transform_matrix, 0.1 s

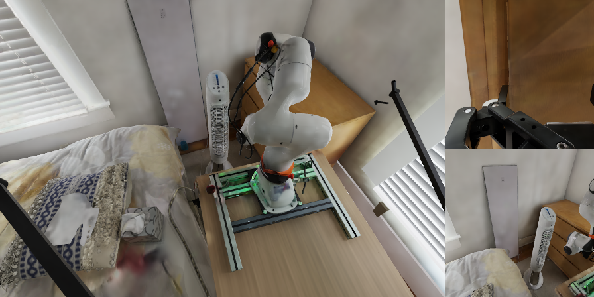R 331 -275 12, 14 -96 -24, -4 24 -97, 89. Camera -357 301 958, 56 -14 -81, -24 -97 0
matrix: -0.990 -0.040 0.135 0.331 -0.141 0.236 -0.962 -0.275 0.007 -0.971 -0.239 0.012; gripper: 0.089

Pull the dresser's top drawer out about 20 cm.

matrix: -0.990 -0.041 0.132 0.333 -0.138 0.239 -0.961 -0.293 0.007 -0.970 -0.242 0.012
